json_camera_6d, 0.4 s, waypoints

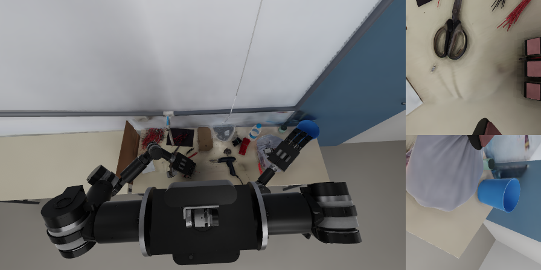R 477 84 1147, -2 -73 69, 100 -4 0, 117, tips -37 84 167, 68 210 227, 65 238 202, 64 257 170. L -185 265 1327, -15 96 24, -53 13 -84, 82, tips -27 -96 160, -5 -179 186, -8 -200 159, -11 -221 132. Camera 1386, -1 -39 -92
{"right": {"position": [0.477, 0.084, 1.147], "rotation": [-0.027, -0.688, -0.725, 0.999, -0.036, -0.003], "gripper": 0.117, "thumb": [-0.037, 0.084, 0.167], "index": [0.068, 0.210, 0.227], "middle": [0.065, 0.238, 0.202], "ring": [0.064, 0.257, 0.170]}, "left": {"position": [-0.185, 0.265, 1.327], "rotation": [0.836, 0.253, -0.487, -0.528, 0.130, -0.839], "gripper": 0.082, "thumb": [-0.027, -0.096, 0.160], "index": [-0.005, -0.179, 0.186], "middle": [-0.008, -0.200, 0.159], "ring": [-0.011, -0.221, 0.132]}}

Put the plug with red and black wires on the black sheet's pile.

{"right": {"position": [0.478, 0.084, 1.147], "rotation": [-0.027, -0.688, -0.725, 0.999, -0.036, -0.003], "gripper": 0.117, "thumb": [-0.037, 0.084, 0.167], "index": [0.068, 0.210, 0.227], "middle": [0.065, 0.238, 0.202], "ring": [0.064, 0.257, 0.170]}, "left": {"position": [-0.182, 0.266, 1.327], "rotation": [0.836, 0.255, -0.487, -0.528, 0.130, -0.839], "gripper": 0.076, "thumb": [-0.027, -0.096, 0.159], "index": [-0.010, -0.174, 0.182], "middle": [-0.013, -0.195, 0.156], "ring": [-0.016, -0.215, 0.129]}}
